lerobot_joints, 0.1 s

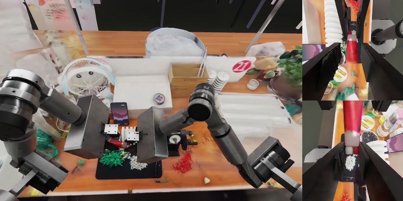R joints 163 -103 -96 -67 43 100 -33, 349 100 230, 1 58 -82, 100 1 2, 20. L joints 21 95 -78 -103 -59 132 4, 350 148 275, -1 -32 -95, -100 0 0, 34. Camera 186 50 749, 56 -5 -83, -3 -100 3
{"right_j1.pos": 162.8, "right_j2.pos": -102.8, "right_j3.pos": -96.1, "right_j4.pos": -67.1, "right_j5.pos": 43.3, "right_j6.pos": 100.0, "right_j7.pos": -33.0, "right_grip.pos": 27, "left_j1.pos": 21.4, "left_j2.pos": 94.6, "left_j3.pos": -77.9, "left_j4.pos": -102.6, "left_j5.pos": -59.4, "left_j6.pos": 131.6, "left_j7.pos": 4.1, "left_grip.pos": 47}

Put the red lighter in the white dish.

{"right_j1.pos": 164.1, "right_j2.pos": -103.0, "right_j3.pos": -95.7, "right_j4.pos": -66.5, "right_j5.pos": 43.3, "right_j6.pos": 100.6, "right_j7.pos": -32.4, "right_grip.pos": 10, "left_j1.pos": 21.2, "left_j2.pos": 93.9, "left_j3.pos": -77.3, "left_j4.pos": -102.5, "left_j5.pos": -60.3, "left_j6.pos": 131.0, "left_j7.pos": 3.6, "left_grip.pos": 10}
